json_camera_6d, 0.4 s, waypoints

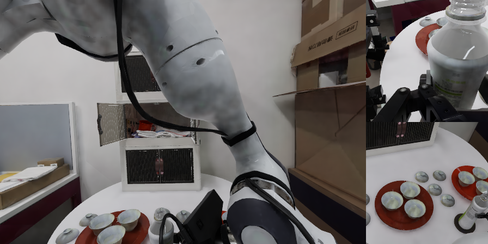R -51 312 393, -80 34 49, 50 -7 86, 56. Camera 459, -4 -100 -6
{"arm": {"position": [-0.051, 0.312, 0.393], "rotation": [-0.325, -0.938, 0.118, 0.504, -0.066, 0.861], "gripper": 0.056}}

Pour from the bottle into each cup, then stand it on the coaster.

{"arm": {"position": [-0.050, 0.315, 0.394], "rotation": [-0.319, -0.941, 0.112, 0.506, -0.070, 0.859], "gripper": 0.087}}
